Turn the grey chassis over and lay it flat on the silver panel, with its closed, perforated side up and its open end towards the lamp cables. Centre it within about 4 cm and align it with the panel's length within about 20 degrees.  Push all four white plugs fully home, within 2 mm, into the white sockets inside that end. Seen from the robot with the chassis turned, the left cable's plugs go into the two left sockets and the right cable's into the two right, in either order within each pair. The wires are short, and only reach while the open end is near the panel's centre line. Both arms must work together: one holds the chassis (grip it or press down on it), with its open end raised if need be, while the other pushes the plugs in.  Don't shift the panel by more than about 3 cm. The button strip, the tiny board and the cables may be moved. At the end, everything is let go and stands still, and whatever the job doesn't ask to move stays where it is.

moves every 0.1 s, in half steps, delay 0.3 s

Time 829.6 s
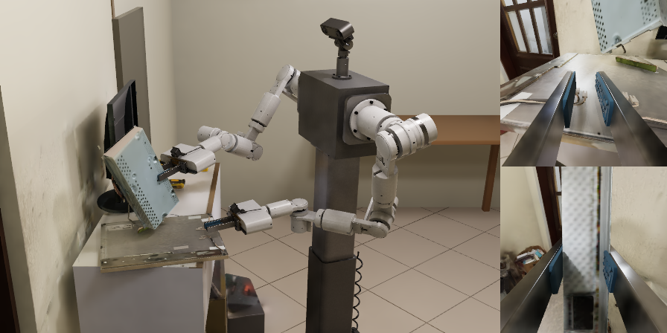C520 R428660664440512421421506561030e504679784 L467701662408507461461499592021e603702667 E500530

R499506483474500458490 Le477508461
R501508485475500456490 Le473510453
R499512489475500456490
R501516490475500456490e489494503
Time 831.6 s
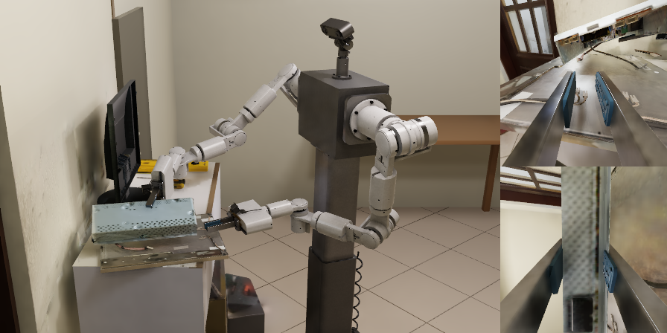C520 R423688665483526405496596527030e488665786 L467701662408507461461500592021e595704654 E500530

hold
hold
hold
hold
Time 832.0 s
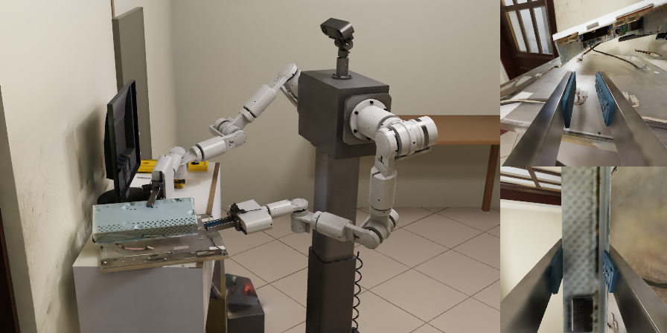C520 R423688665484526405496596527030e488665786 L467701662408507461461500592021e595704654 E500530

hold
L498502499
L496504499
L498504499
L498506499500502500492
L496506499500502500492
L497506497
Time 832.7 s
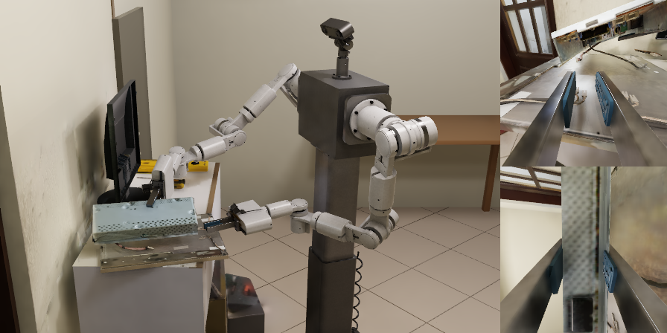C520 R423687665484526405496596527030e488665786 L467702662408507461461499592021e595704654 E500530

L496506499
L496506499
L496504499
hold
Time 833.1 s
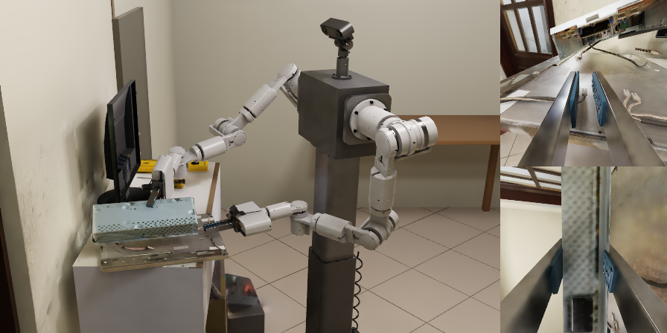C520 R423687665484526405496596527030e488665786 L466703662408507462462499592013e595704653 E500530

L498504499
L498506499
L498506499
L498504499
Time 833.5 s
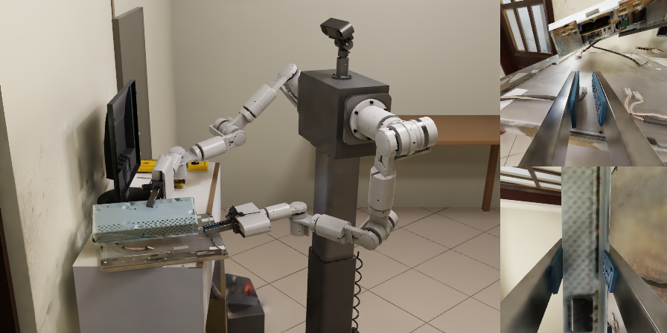C520 R423687665484526405496596527030e488665786 L466704662408507462462499592013e594704653 E500530

hold
hold
hold
hold
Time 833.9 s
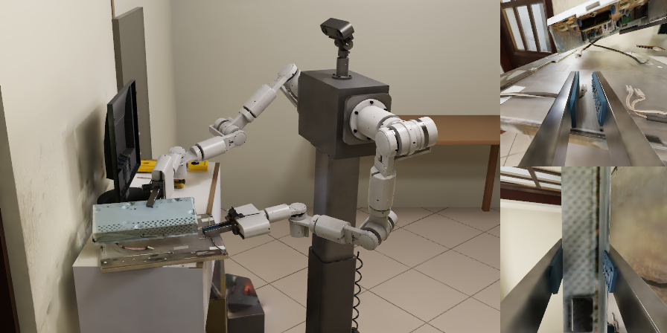C520 R423687665484526405496596527030e488665786 L465705662408508462462499592013e594704652 E500530

L498502499
L500504500
L500506500
L500508500
L500506500
L500504500
hold
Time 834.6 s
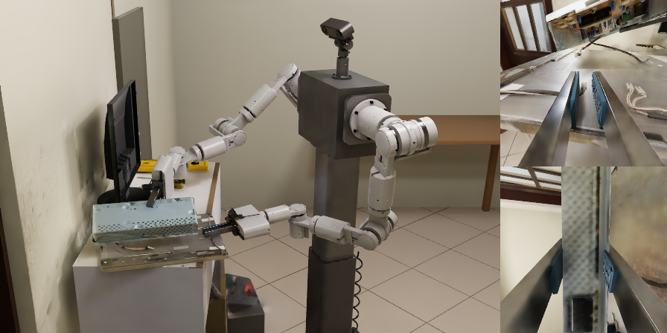C520 R423687665484526405496596527030e488665786 L465706662408508462462499592013e594704652 E500530

hold
hold
hold
hold
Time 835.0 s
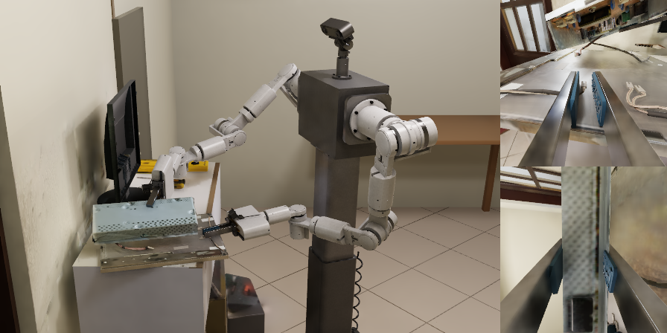C520 R423687665484526405496596527030e488665786 L465706662408507462462499593013e594704652 E500530

L500502500
L501502498500502500495
L500500500500502500495
L500500500500500500495
L500500500500500500495
L500500500500500500495
L500500500500500500495
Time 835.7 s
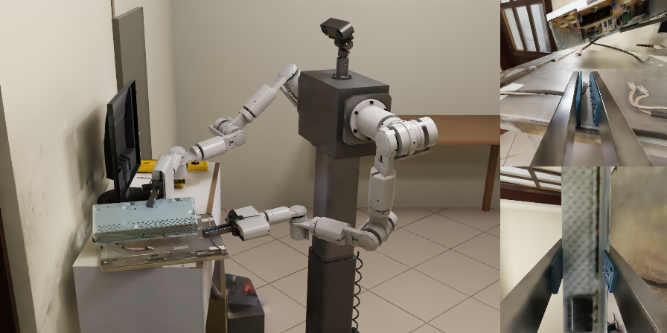C520 R423687665484526405496596527030e488665786 L465706661408507462462499593007e594704651 E500530

L500500500500500500495
L500498500500500500507
L500494500
L500490500
L502486501
L504488501
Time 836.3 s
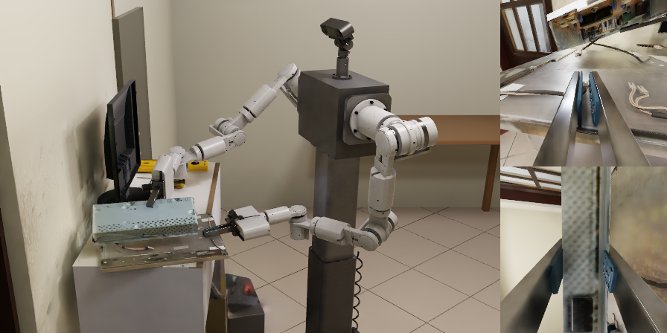C520 R423687665484526405496596527030e488665786 L465706661408507462462500593006e594704651 E500530

L504492501
hold
hold
hold
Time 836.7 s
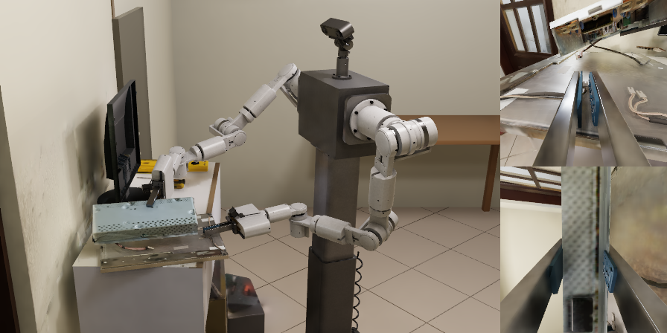C520 R423687665484526405496596527030e488665786 L466704661408507462462500593006e594705652 E500530

hold
L501492498491504497500
L501482498481506494500
L503474499457506490500
L503468497437508485500
